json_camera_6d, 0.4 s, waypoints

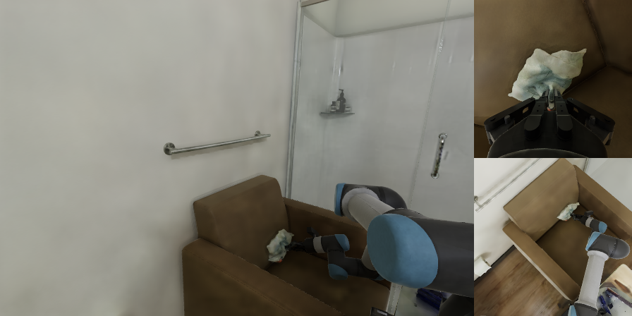R 277 483 1236, -77 31 55, 63 51 59, 9. Camera 448, 2 -97 -23
{"arm": {"position": [0.277, 0.483, 1.236], "rotation": [0.103, -0.799, 0.592, 0.626, 0.515, 0.586], "gripper": 0.009}}

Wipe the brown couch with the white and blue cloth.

{"arm": {"position": [0.253, 0.493, 1.210], "rotation": [0.151, -0.770, 0.619, 0.581, 0.576, 0.575], "gripper": 0.000}}
